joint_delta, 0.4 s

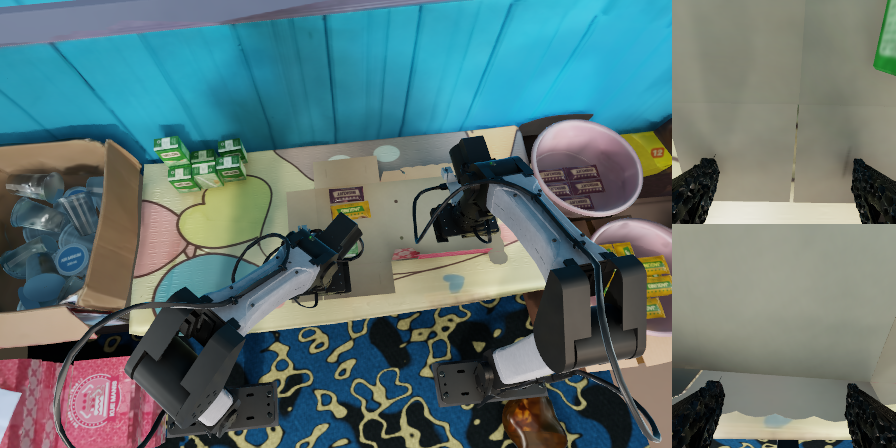R joints 5 96 65 -59 0 1, 288 -237 64, 0 0 -100, 5 -100 0, 71. L joints -44 101 59 -46 -2 -45, 219 53 15, 4 0 -100, 0 -100 0, 79. Camera 33 24 872, 35 -2 -94, -10 -99 -2

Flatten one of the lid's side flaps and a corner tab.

R600534522510497644509 L501504495507501504501
